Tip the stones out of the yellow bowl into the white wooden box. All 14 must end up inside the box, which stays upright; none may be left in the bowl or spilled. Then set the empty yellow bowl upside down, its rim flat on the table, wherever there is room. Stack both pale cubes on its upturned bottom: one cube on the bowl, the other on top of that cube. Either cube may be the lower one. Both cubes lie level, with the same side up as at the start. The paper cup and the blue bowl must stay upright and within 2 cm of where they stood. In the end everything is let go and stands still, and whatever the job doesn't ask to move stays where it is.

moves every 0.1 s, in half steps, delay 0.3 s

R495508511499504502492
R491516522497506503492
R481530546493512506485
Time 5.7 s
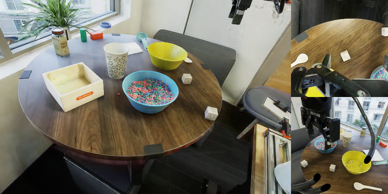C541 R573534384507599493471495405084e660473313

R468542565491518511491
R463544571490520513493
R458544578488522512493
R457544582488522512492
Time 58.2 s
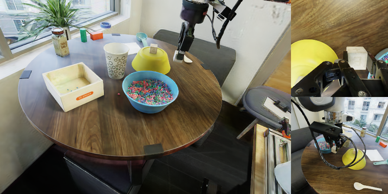C541 R538564384497600500491499400030e641475325

R438478585501494492490
R438480580499494491490
R440488575499494493490
R442496565499494493490
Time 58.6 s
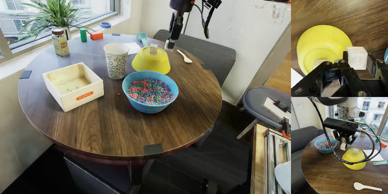C541 R530560396497600500493500400030e625479322

R449500554498494495490
R456502542496494494490
R466498525495496496490
R476504511495496496490
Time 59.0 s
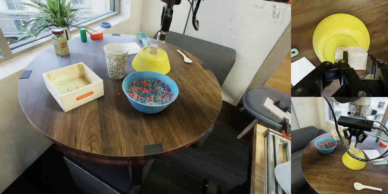C541 R523559408498600502495502400030e611487324

R483508499494498498490
R486510492494498500490
R489510489494498500490
R491510490493498501490
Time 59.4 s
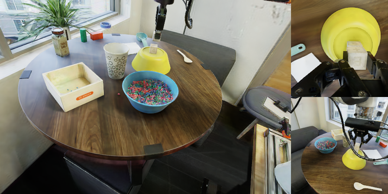C541 R520561413500600503496503400030e604492327

R490512492495498502490
R490514492495498502490
R490512492495500502490
R490508492494500504490
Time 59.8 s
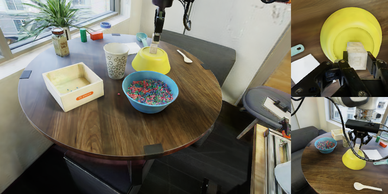C541 R519564413501600502497502400030e603493327

R490504492494500504490
R490500492494500504490
R490498492496500505490
R489498491496500505490
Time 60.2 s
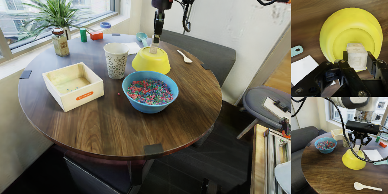C541 R519565413502600502497502400030e602494328

R490498492
R493496495
R497492497
R499492497
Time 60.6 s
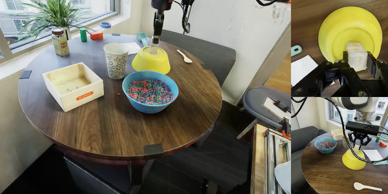C541 R519566413501600501497501400030e602494328

R499492497
R499494497
hold
hold
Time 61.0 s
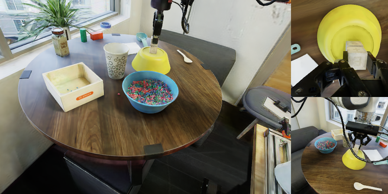C541 R518566412500600500497500400030e603494328

hold
hold
hold
hold
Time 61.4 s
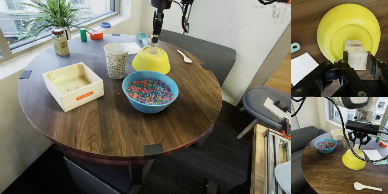C541 R518565412499600500497500400030e603494328

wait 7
R502506501
R504508500
R504510500
R504512500
R502510501501500498514
R502508501501500498514
R502506501500500500514
R501506503500500500508
R501506503
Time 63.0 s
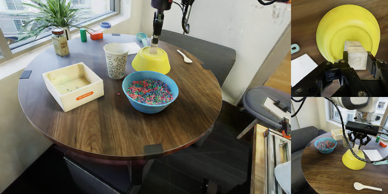C541 R518566412500600499497499400033e603494328

R501506503
R499504502
hold
hold
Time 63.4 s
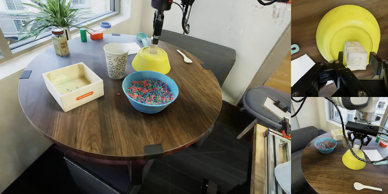C541 R518566412500600499497499400044e603494328

hold
hold
R499498502502500501514
R499496502502500501514
R500478500500500500526
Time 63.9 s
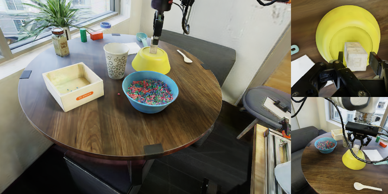C541 R518567412500600499497499400044e603494328

R501460498500500500517
R501428498500500500522
R503398497499500497516
R509374495499500497511
